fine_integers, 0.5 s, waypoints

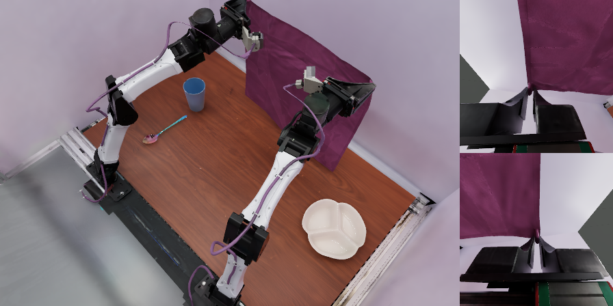R 568 -252 512, 99 -3 16, -15 2 99, 8. L 591 199 509, 99 -5 15, 15 0 -99, 9. Camera -99 -430 1192, 36 36 -86, 71 -71 0
56800,-25195,51247,10962,10807,12459,829,59110,19875,50885,-10709,11357,-13059,868

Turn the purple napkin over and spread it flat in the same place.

56862,-25314,51038,11075,10738,12387,0,58983,20217,51085,-10784,11254,-12922,0
